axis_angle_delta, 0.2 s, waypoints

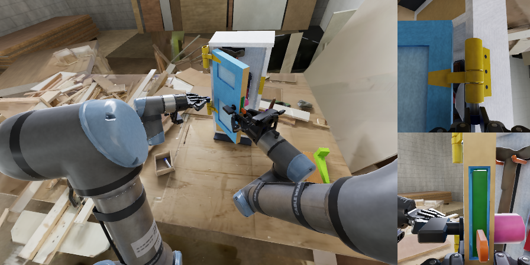R 577 -9 301, 80 60 0, 60 -80 1, 25. L 694 124 264, 57 -77 -29, 80 60 0, 14. Camera 73 6 734, 65 19 -74, 17 -98 -10

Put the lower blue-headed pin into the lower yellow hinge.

right position: 0.0 0.0 0.0; rotation: -0.18 0.91 -0.37 0.5; gripper: 0.0
left position: 0.0 0.0 -0.2; rotation: 0.29 -0.71 0.65 0.1; gripper: 0.0
